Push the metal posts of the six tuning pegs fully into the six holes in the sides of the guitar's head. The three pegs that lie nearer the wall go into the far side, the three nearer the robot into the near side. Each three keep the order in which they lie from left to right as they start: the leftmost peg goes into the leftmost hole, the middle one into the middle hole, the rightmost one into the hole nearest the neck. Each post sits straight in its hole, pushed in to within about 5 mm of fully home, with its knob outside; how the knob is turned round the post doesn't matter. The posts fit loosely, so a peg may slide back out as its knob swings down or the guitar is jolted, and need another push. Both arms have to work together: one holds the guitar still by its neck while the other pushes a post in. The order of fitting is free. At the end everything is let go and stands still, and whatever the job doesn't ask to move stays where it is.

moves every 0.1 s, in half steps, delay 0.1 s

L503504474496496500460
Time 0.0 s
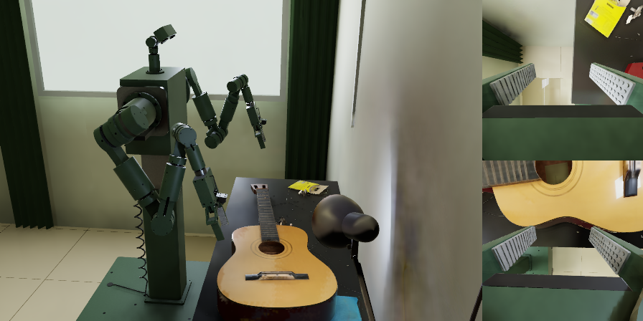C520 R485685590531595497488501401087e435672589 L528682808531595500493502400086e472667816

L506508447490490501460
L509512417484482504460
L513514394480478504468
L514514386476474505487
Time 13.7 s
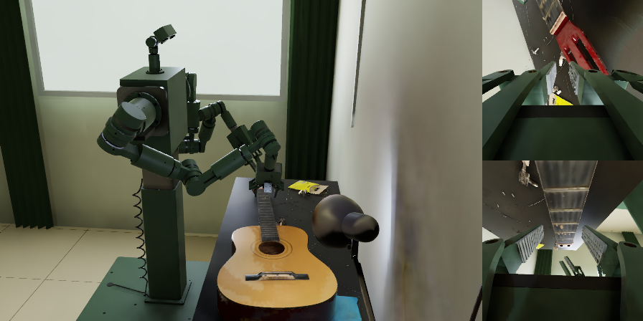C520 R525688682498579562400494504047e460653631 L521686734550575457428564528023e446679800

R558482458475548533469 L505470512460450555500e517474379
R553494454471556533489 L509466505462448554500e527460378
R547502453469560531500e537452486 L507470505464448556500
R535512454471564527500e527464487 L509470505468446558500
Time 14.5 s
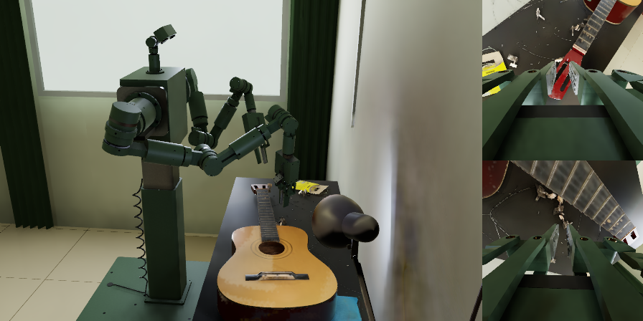C520 R540693661500598522460480589015e472638630 L523675738515583446425475439023e464658766

R488546449473564509500 L507470509488444562500
R487550449477558507500e483528494 L507468511492448559500e556444496
R485550449478552504500e485530488 L509470511494450557500e556454512
R488548465486530501500 L509476511499462542500
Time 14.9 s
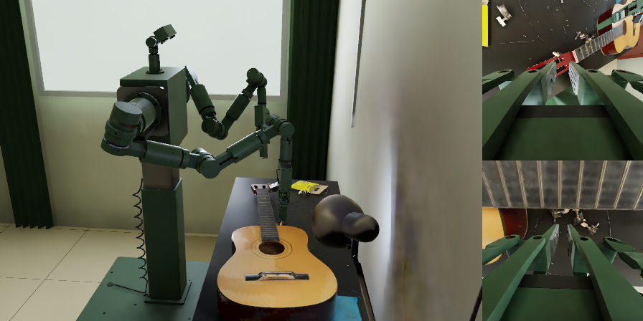C520 R537703649500600502507498600015e469642631 L524669741498582443476445420023e475646763

R495544487494510499500 L507480509499476528500
R497524494 L505490506500488514500
R498504498 L502496502
Le501506508
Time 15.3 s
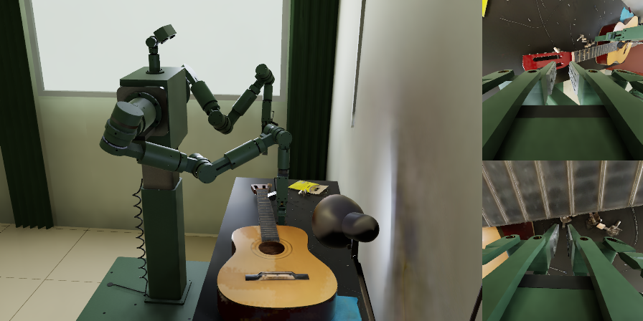C520 R536709647500600500512500599015e467645631 L524667742494582443491442419023e479641763

Le501508508
hold
hold
hold
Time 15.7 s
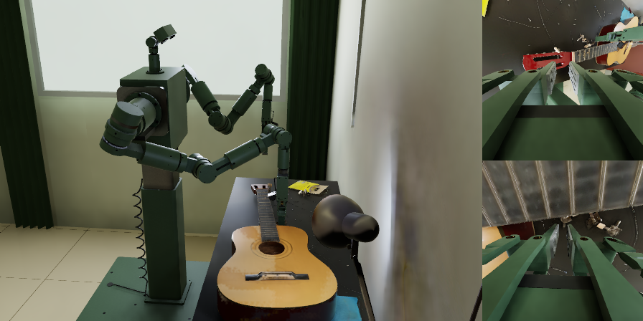C520 R536709647500600500512500599015e467645631 L524667742494582443492443419023e480642764

hold
hold
hold
R500520502502500502500
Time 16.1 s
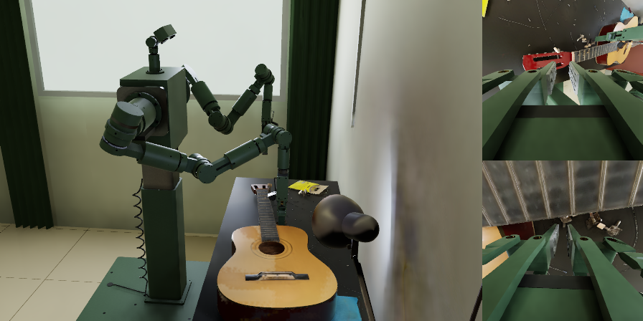C520 R536709647500600500511500599015e467645631 L524667742494582443491443419023e480642764

R500538502502502504500
R498534500
R498526500
R498524500
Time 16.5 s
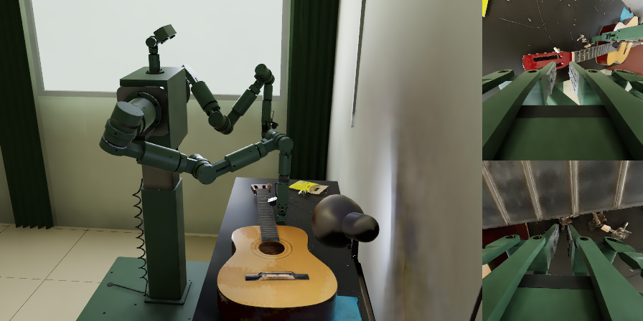C520 R536715647499600501512499599015e467646630 L524667742494582443491443419023e480642764

R498522500
R500512500e503500490
Re505498489
R500500498500500500486
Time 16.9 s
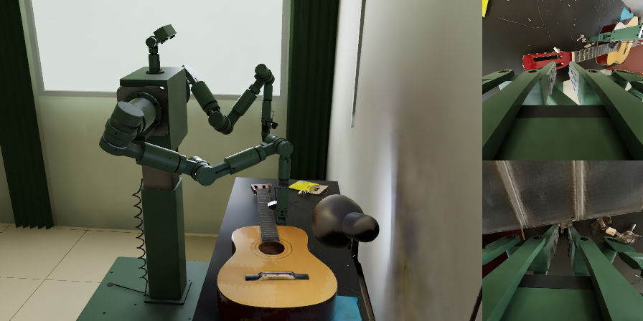C520 R536718648499600501512499599015e466647629 L524667742494582443491443419023e480642764

R500500500500500500486
R500500500500500500494
hold
hold
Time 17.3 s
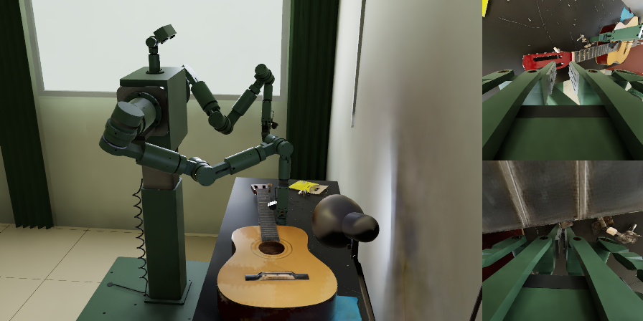C520 R536718647499600501512500599005e468645629 L524667742494582443491443419023e480642764

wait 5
R514480500
R526458501
R526452501498526500496
R520454502498552500496
R512460503498568498496
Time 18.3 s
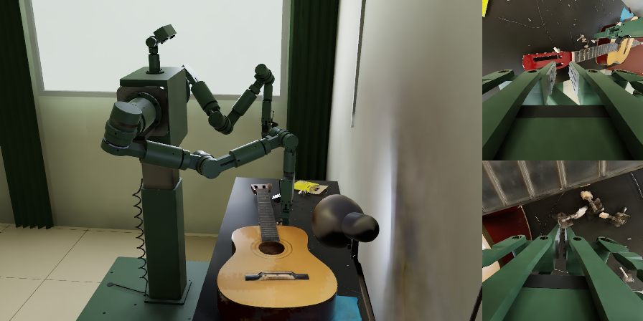C520 R541710648498600500527500596005e471640630 L524667742494582443491443419023e480642764

R508468501498582496496
R508490501498586496496
R508510503498586498496e504494500
R506524503500574498496e502498496
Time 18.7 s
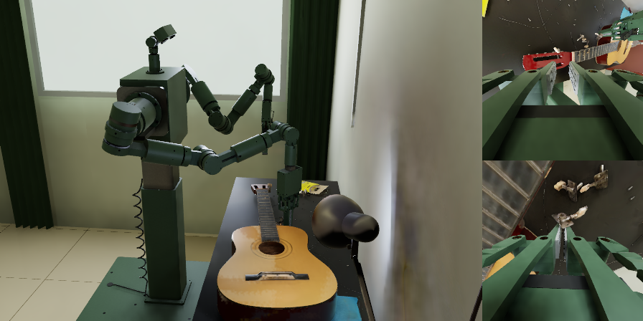C520 R543707648500600499584501554005e472637631 L524667742494582443491443419023e480642764

R508534497498562498496
R504540500498536500496
R502538500500512500496
R498520500
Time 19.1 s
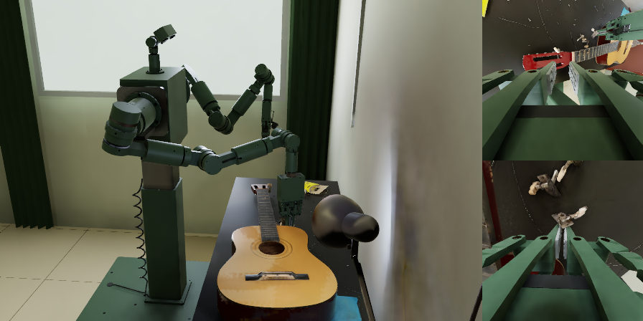C520 R544715648500600498596500526005e472637631 L524667742494582443491443419023e480642764

R498504500
hold
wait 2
R500504500
R500508500
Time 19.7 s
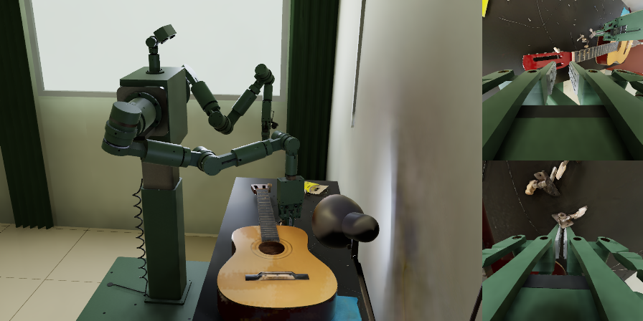C520 R544716648500600498597500526005e472638631 L524667742494582443491443419023e480642764

R500510500
R500512498
R500506498
hold
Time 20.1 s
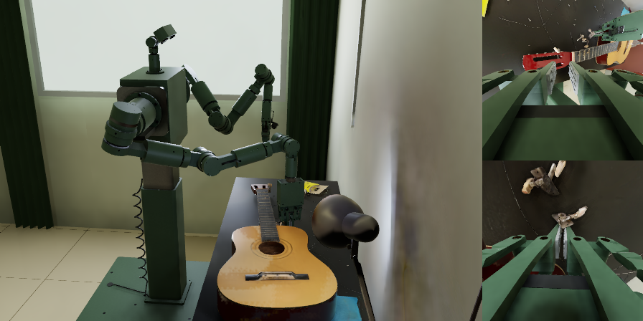C520 R544717648500600498597500526005e471638631 L524667742494582443491443419023e480642764

R500500500500500500514
R500500500500500500511
R500500500500500500510
hold
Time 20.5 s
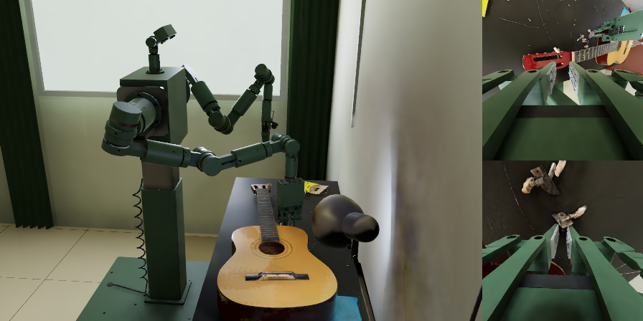C520 R544717648500600498597500526015e471638631 L524667742494582443491443419023e480642764

hold
hold
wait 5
R500474500500498500513 L500506478490498505500
R500448502500498500513 L501510456481496510500
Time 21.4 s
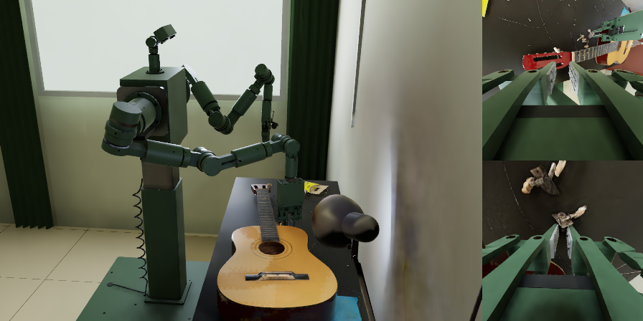C520 R544715648500600498596501526018e472638631 L525667740493580440493440420023e479643764

R500444504504472498510 L499514438468494518500
R500446504510446497500 L498516426456492525500e481528510
R500452502512432497500 L498518426453492529500e484534520
R500454502513420493500 L499520430451492531500
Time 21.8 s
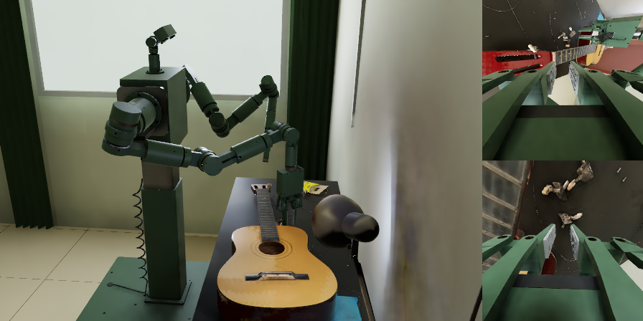C520 R543703649501600504580496560027e472638628 L525670724485556418509419443023e476646764

R498462502513418489500e504512461 L499518430453496531500
R498468500513416489500e504510459 L499518430457498531500
R498484498510414485500 L500514444470498521500
R498494502512414481500 L500510458481500512500e494520519
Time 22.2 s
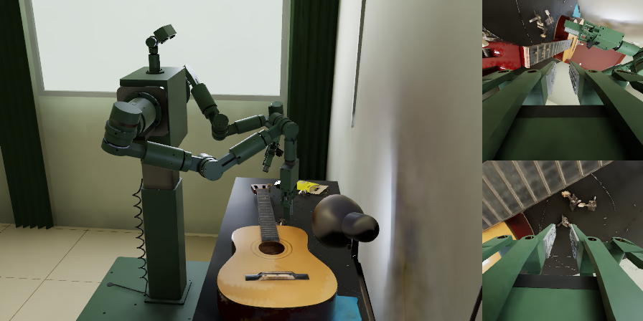C520 R543696649504599516524483596027e473641621 L525674709479524405529409471023e474650767

R496518502510426485500 L500506478491502507500e496520519
R496538500508440485500 L496506498
R496542504505464489500
R499542506502488498500
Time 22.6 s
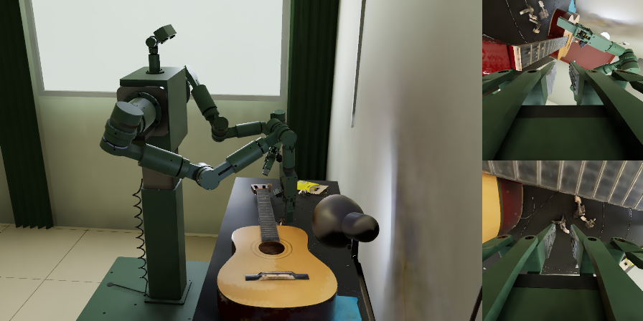C520 R543702650506597525477477595027e470646616 L525674707478519404532409474023e473652769

R498522504
R498504500
hold
hold
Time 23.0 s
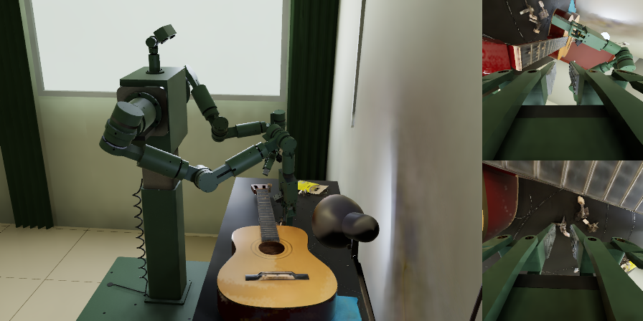C520 R542705651505597526476476594027e469647616 L525674707478519404532409474023e473652769

R503520508502500502500
R506540515505498506500
R501540514
R501534510
R498520504
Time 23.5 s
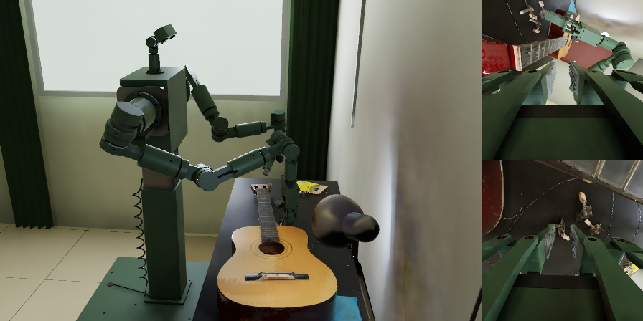C520 R543712654503596528476474593027e470646617 L525674707478519404532409474023e473652769

R498504500
R500500500500500500474
R500500500500500500474
R500500500500500500485
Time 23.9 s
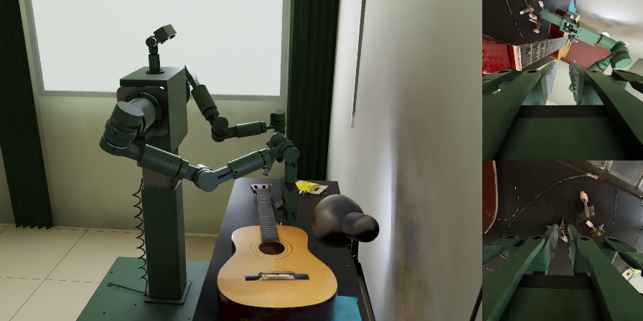C520 R543714654502596528476474593011e469647617 L525674707478519404532409474023e473652769

R500500500500500500490
R500500500500500500490
R500500500500500500490
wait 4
R498476498
R495450494
R490446517509484489490
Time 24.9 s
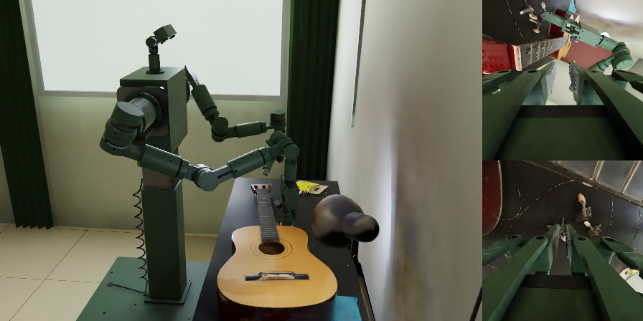C520 R542709653502596527476474593011e468648617 L525674707478519404532409474023e473652769

R482450540516468478490
R475458549519460470490
R474462555522454463490
R474464555520454460490
